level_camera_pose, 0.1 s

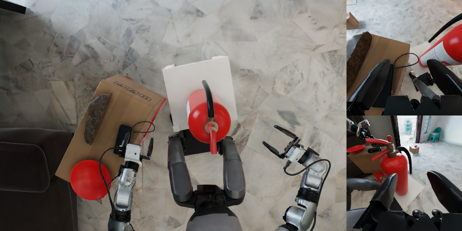R 312 913 -276, -80 31 51, 53 -3 85, 60. L -151 951 -300, 15 72 68, 98 -2 -20, 77. Camera 1757, -3 97 -22, 100 3 0
R578728181420531551553497585060 L462738175515572568598498480077

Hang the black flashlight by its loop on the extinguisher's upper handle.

R578728181419530551552497585060 L451739172512576564598499482078
